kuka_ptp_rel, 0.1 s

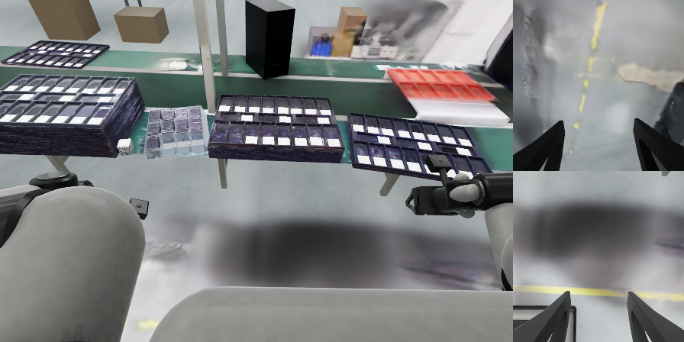R joints 16 34 25 -127 23 76 -17, 469 -382 115, 53 0 -85, 0 -100 0, 47. L joints 3 89 -16 -120 -10 28 -58, 385 419 78, -1 8 -100, -98 -19 -1, 57. Torso joints 720. Base. Camera 62 56 656, 69 -1 -73, 1 -100 2

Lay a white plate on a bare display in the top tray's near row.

R: GRIP(48.0)
L: GRIP(57.8)
SET_base({forward 4.8, left 1.3, turn_left -0.02})
